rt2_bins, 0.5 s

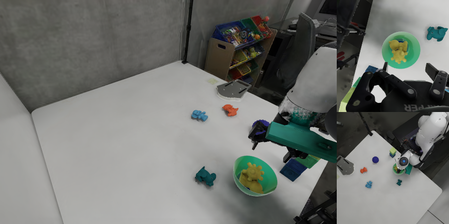R 401 106 203, 0 0 -100, 84 54 0, 87. Camera 283 534 641, 66 -36 -66, -46 -89 2

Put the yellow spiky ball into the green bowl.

1 128 128 128 128 128 128 1
